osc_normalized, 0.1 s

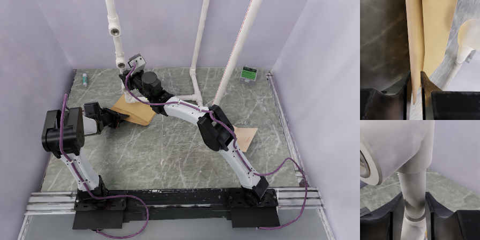R 481 225 241, 71 70 8, 70 -71 -6, 25. L 395 248 26, 68 -40 -61, 54 -29 79, 11. Camera -183 12 944, 52 -3 -85, -2 -100 2

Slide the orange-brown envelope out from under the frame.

[0.000, 0.000, 0.000, 0.000, 0.000, 0.000, 1.00, 0.000, 0.000, 0.000, 0.000, 0.000, 0.000, 1.00]
